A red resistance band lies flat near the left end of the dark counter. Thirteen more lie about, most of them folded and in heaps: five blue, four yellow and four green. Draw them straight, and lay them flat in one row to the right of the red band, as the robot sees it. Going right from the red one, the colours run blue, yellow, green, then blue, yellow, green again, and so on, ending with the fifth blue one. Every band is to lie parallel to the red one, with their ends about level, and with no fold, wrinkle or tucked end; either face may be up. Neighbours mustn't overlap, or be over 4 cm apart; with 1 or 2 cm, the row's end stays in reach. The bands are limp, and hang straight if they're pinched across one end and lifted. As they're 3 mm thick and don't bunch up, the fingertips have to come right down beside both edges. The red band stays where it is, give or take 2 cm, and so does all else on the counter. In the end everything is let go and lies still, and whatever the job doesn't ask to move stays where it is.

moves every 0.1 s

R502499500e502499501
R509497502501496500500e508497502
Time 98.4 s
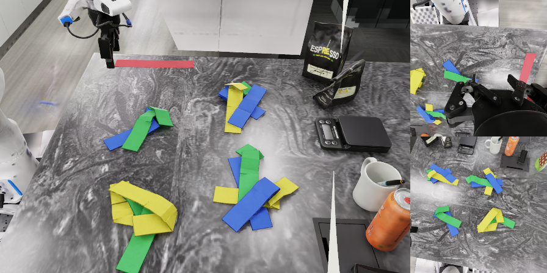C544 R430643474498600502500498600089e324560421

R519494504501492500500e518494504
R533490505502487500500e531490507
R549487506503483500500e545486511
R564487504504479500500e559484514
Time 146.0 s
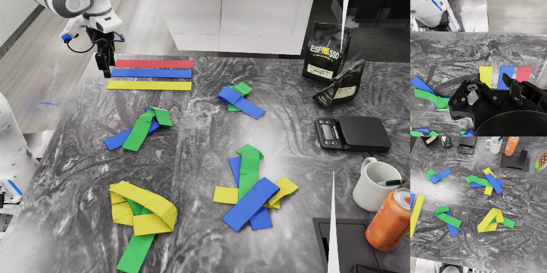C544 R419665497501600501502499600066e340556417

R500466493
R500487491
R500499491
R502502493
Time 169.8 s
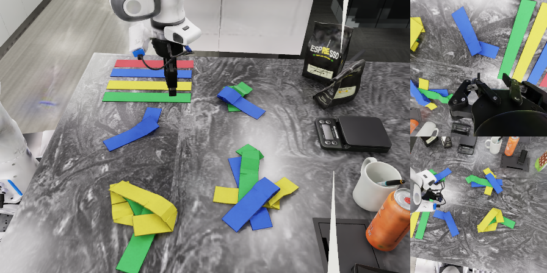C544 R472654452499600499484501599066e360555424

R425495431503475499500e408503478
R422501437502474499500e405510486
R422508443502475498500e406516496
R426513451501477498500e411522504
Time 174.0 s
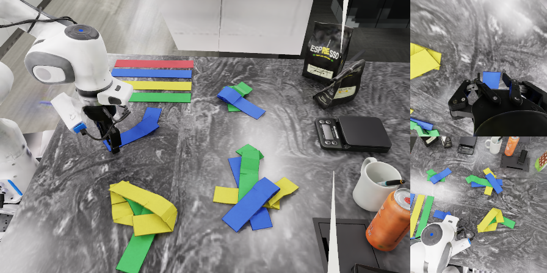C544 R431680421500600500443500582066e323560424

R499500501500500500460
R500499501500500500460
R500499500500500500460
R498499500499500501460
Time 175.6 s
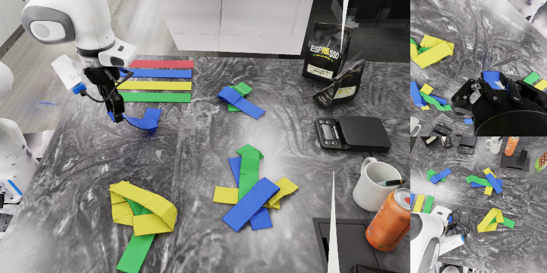C544 R438653427503600500448501585049e318563425

R525430524500515503490
R526431524500515504490
R528431523500516504490
R529432523500516505490
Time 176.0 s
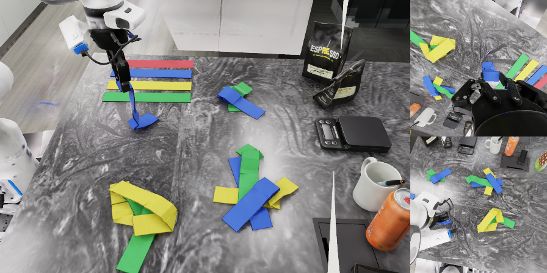C544 R445636434504600501458501591049e322561426

R531434521499516505490
R533436520499516505490
R537441518499516505490
R540444517500516504490
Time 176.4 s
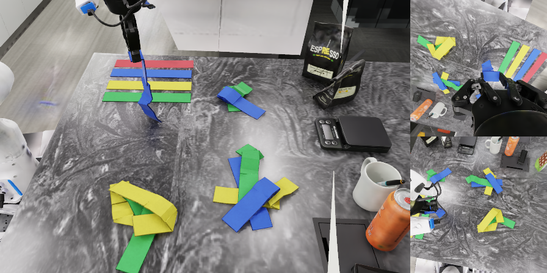C544 R454618441504600500470501595049e332558428

R544451515500516504490
R546455514500516505490
R543461512500517505490
R539466509499517505490
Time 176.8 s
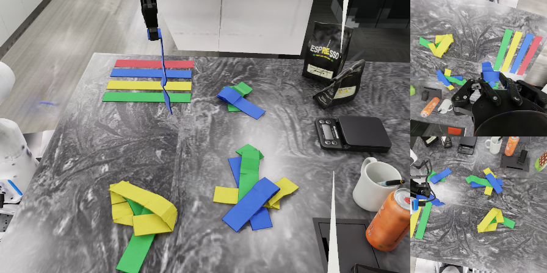C544 R467605448503600502485499599049e348555428

R531472504498517504490
R524477500498516503490
R514482496497512503490
R506486493497509503490
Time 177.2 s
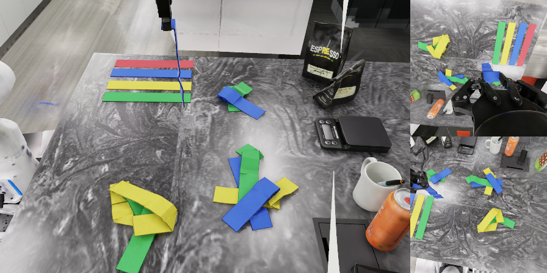C544 R475601451502600503497497600049e358555428

R501489491496506503490
R498490490496505502490
R497491490496504502490
R496492490496504502490
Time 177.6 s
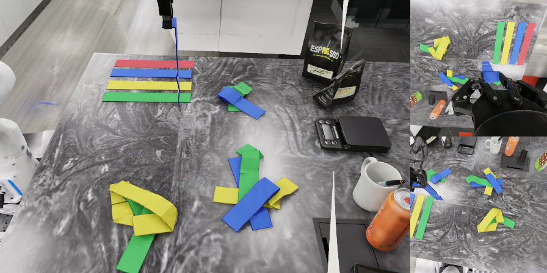C544 R475600450501600502499498600049e360555428

R498493492497503501490
R499496495
R500499497
hold
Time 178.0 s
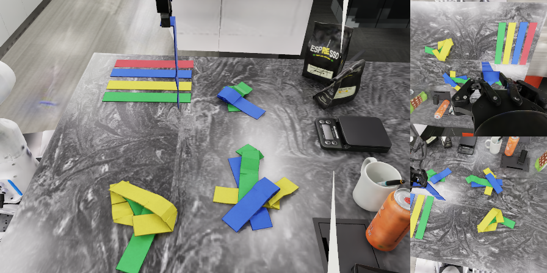C544 R475598448500600500502500600049e360555428

hold
hold
hold
hold
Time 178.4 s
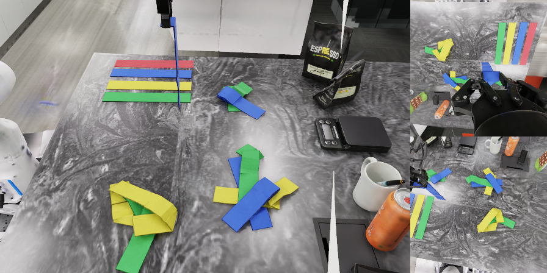C544 R475598448500600500502500600049e361555428

hold
hold
hold
hold
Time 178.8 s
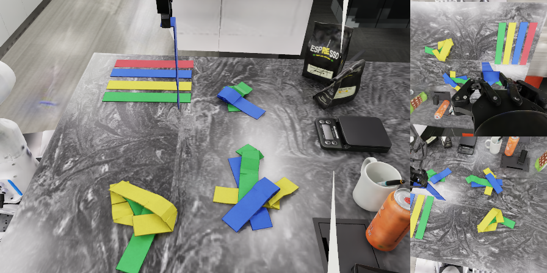C544 R475598448500600500502500600049e361555428

hold
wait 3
R506501503
R512501505
R525506510
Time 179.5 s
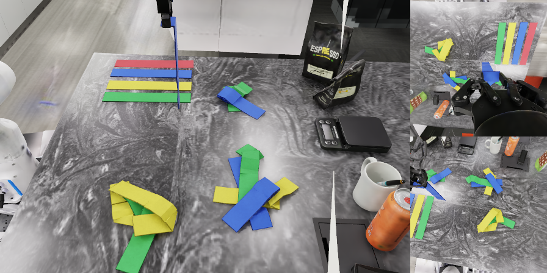C544 R475598449500600500501500600049e362555428

R538510514
R549514517
R555516519
R555515520
